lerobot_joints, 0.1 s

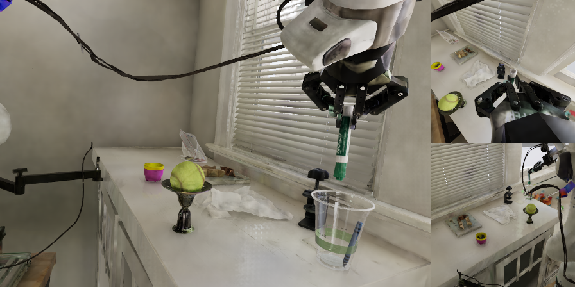R joints -31 13 -4 -94 54 104 80, 643 -206 235, 49 60 -63, 77 -64 0, 17. Camera 317 -591 241, 29 95 -13, 96 -28 9
{"j1.pos": -30.6, "j2.pos": 12.8, "j3.pos": -4.2, "j4.pos": -94.1, "j5.pos": 53.9, "j6.pos": 103.9, "j7.pos": 80.5, "grip.pos": 19}

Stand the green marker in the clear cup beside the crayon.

{"j1.pos": -30.1, "j2.pos": 14.8, "j3.pos": -4.1, "j4.pos": -92.6, "j5.pos": 55.1, "j6.pos": 105.1, "j7.pos": 81.0, "grip.pos": 0}
